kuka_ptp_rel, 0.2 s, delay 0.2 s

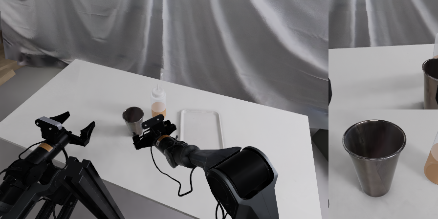R joints 44 105 -48 2 -24 -3, 281 82 136, 53 70 -48, 80 -60 0, 99. L joints -1 1 -1 1 15 2, 182 298 207, 99 2 -14, 1 -100 -8, 99. Camera -108 -143 748, 62 25 -75, 37 -93 0

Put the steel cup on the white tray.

R: PTP_REL {A1 -0.06, A2 0.13, A3 -0.16, A4 -0.26, A5 0.05, A6 0.13}
